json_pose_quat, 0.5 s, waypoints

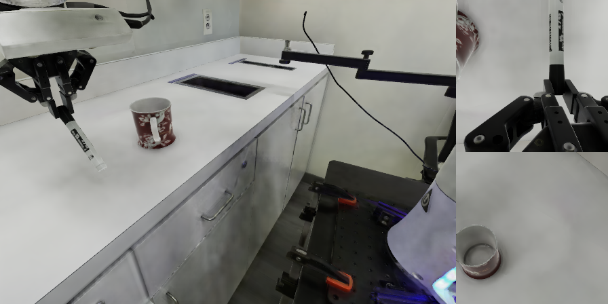R 634 161 137, 32 -10 -94, 24 97 -2, 18. Camera 218 371 290, 36 -76 -54, -90 -44 1
{"arm": {"position": [0.634, 0.161, 0.137], "rotation": [0.168, 0.116, 0.979, -0.031], "gripper": 0.018}}

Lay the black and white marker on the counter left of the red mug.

{"arm": {"position": [0.652, 0.175, 0.073], "rotation": [-0.042, 0.056, 0.997, -0.011], "gripper": 0.000}}
